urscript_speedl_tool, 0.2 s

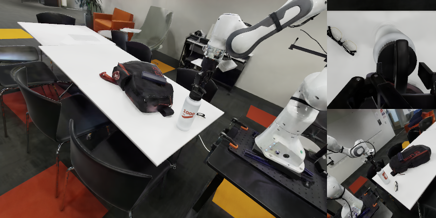R 275 350 747, 0 100 0, -68 0 -74, 53. Camera 624, 14 57 81, 97 -23 0

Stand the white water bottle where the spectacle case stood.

speedl(in_tool([0.000, 0.000, -0.088, 0.00, 0.00, 0.00]), a=5)
rq_move(95)
